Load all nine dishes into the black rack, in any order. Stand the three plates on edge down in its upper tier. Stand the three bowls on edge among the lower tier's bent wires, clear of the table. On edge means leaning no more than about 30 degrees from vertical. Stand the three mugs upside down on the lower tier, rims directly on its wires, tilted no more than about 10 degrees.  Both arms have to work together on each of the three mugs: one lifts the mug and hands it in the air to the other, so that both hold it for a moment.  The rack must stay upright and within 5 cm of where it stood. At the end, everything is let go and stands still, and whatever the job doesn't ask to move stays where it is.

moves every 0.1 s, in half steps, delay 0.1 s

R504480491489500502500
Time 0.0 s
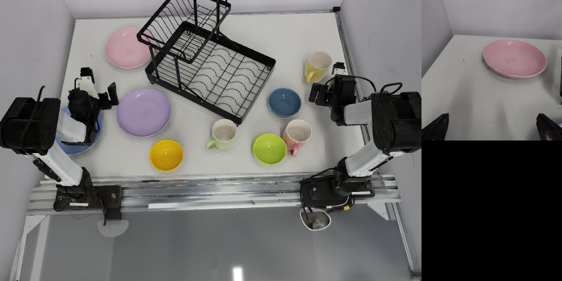C567 R599741404507564577401496513095 L398730402498534594600496503096

R509460483481500503500
R512430478471500505500
R517402485466502508500
R515404485453502509460
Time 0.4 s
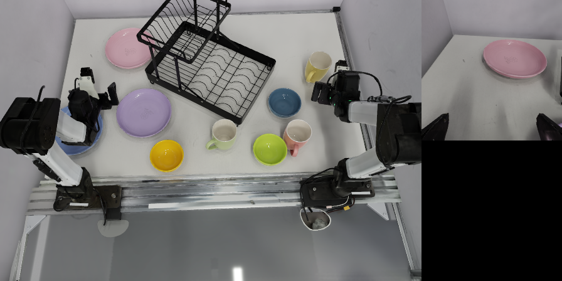C567 R600732403507569572401496514095 L398730402498534594600496503096

R510424478439500509460
R505444485429502511460
R503458494427502510485
R502474513425504510491
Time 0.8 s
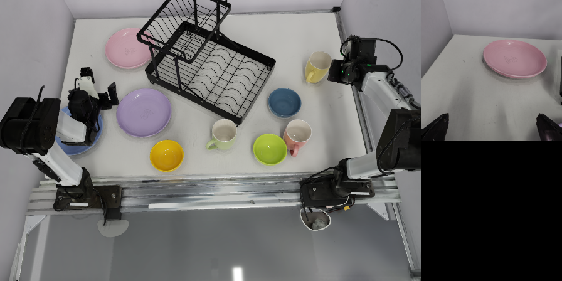C567 R602716408505583556401496516042 L398730402498534594600496503096

R502480521427506510500
R502492502443506509500
R502500502449508509500
R503508496454508507500
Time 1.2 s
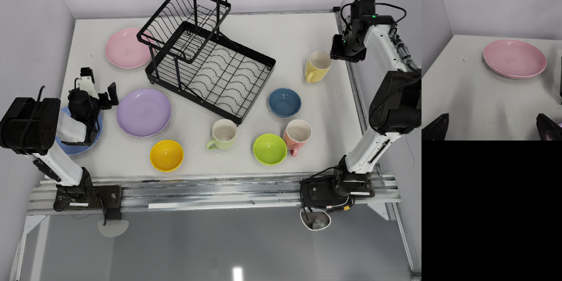C567 R601714416503595532402497518042 L398730402498534594600496503096

R503500517458508506500
R504502513468508506500
R504514491475506505500
R504516478481506504500
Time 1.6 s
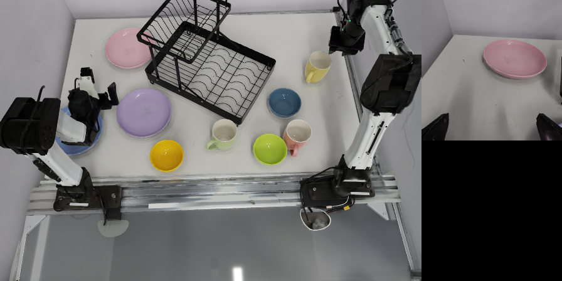C567 R601715421502599517402498520042 L398730402498534594600496503096

R505514487489506504500
R505516497491506502500
R506518501493504503500
R506518503493504503500
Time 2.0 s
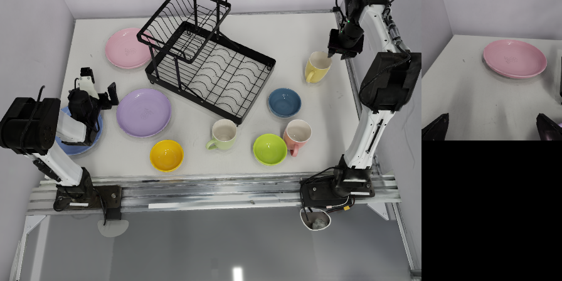C567 R601718420502599513402499521042 L398730402498534594600496503096

R505516505495504503500
R507514507
R507508507
R507502507
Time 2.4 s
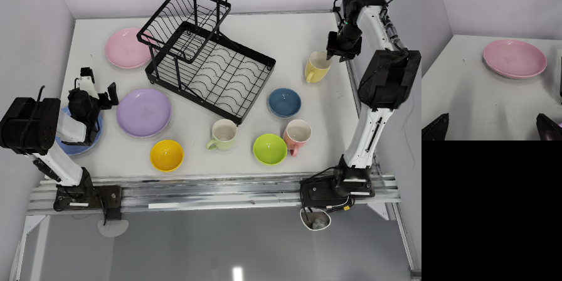C567 R601720420501599511402499521042 L398730402498534594600496503096

R507500505
R505500505
R506500503
R506500503
R506500503
R504498503
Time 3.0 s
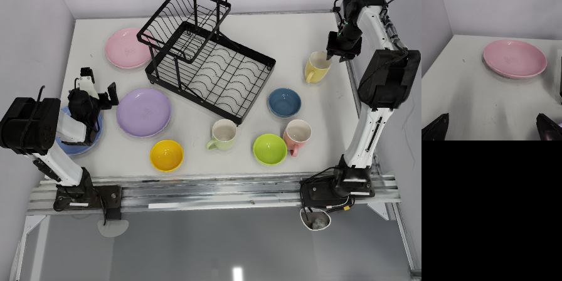C567 R602721420501599511402498522042 L398730402498534594600496503096

R502496502
R500494502
R500494500
hold
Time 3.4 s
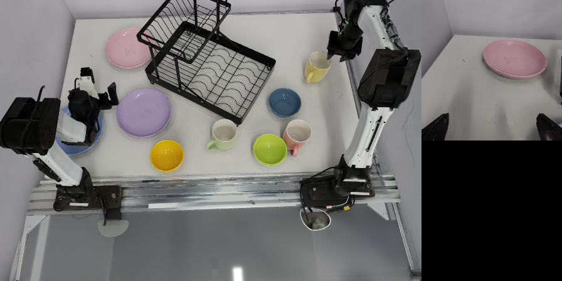C567 R602721421500599511403498522042 L398730402498534594600496503096

hold
R499500496
R499500496
hold
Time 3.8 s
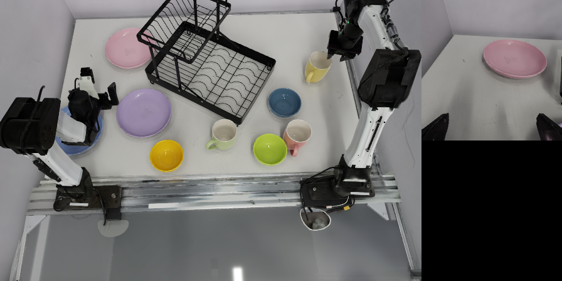C567 R602720421500599511403498522042 L398730402498534594600496503096

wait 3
R501508504500492500500
R500518508500486500500
R500528510500480500500
R501536515500476500500
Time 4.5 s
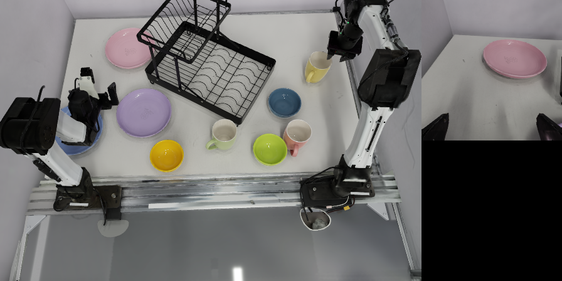C567 R602721421500599510402498520042 L398730402498534594600496503096

R503548515502480500500
R504560513502486500500
R502562509500490500500
R500560508500494500500
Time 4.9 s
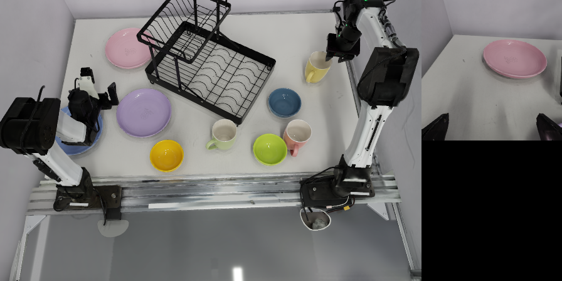C567 R602727422499599511401498514042 L398730402498534594600496503096

R500550508
R499542506
R499532504500494500483
R500526502500494500483
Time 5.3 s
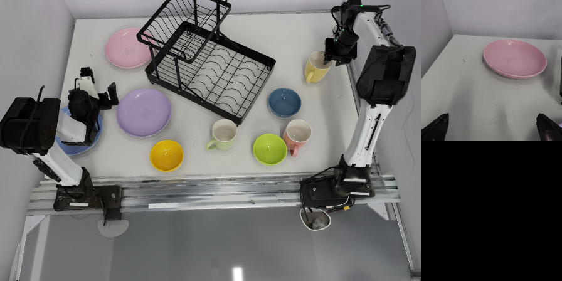C567 R602731424499599511401498514036 L398730402498534594600496503096

R500522498498494500489
R499520496
R499518496
R499518496
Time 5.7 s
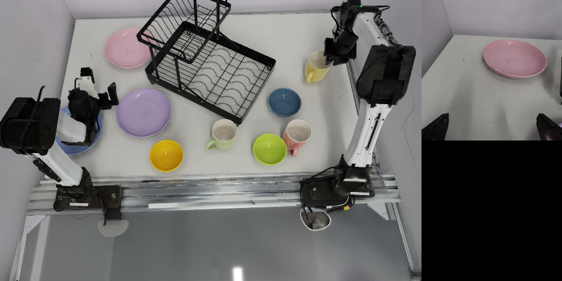C567 R602732424499599512401498513025 L398730402498534594600496503096

R499518496498496500489
R499514496498498500489
R498508498500500500492
hold
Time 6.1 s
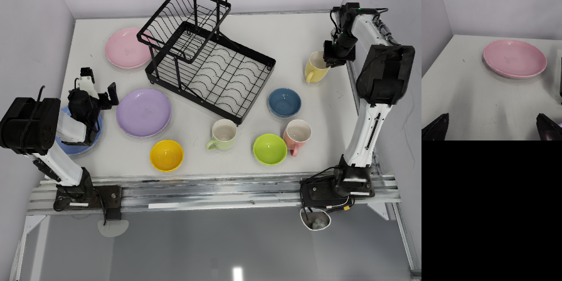C567 R602734423499599511401498511014 L398730402498534594600496503096

hold
hold
R500496498500500500486
R500496498500500500486
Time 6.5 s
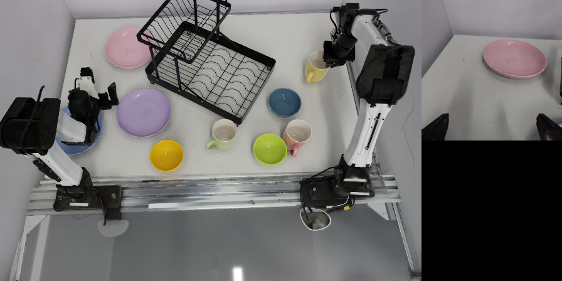C567 R602734424498599511401497511006 L398730402498534594600496503096

R500496498500500500494
R498496500500500500495
R498496500500500500495
R498496500500500500495
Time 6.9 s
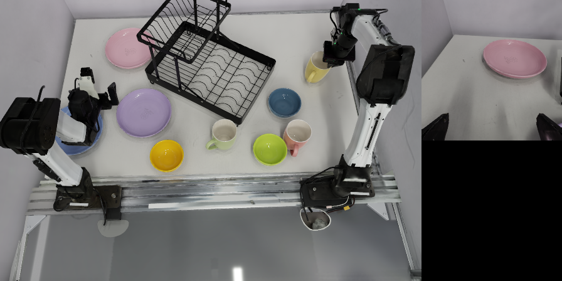C567 R602734423499599511401498511005 L398730402498534594600496503096

R498496500
R498496500
R498472500 L521488498500502490500
R498448498 L544478494497504481500
R494424499502500502495 L567464490496506469500
R491400504507500503495 L579448491497504461500
R490402512511500504495 L562454494497500463500
R462392509519500518495 L570454495492500458500
